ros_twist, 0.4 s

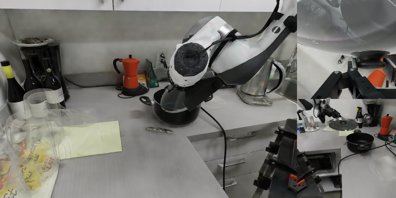R 570 69 247, 45 -74 -49, 44 66 -61, 47. Camera 254 653 509, 56 -69 -47, -77 -64 2

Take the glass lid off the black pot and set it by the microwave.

twist: {linear: {x: -0.059, y: 0.090, z: -0.002}, angular: {x: -0.35, y: 0.46, z: 0.40}}
gripper: {position: 0.006}
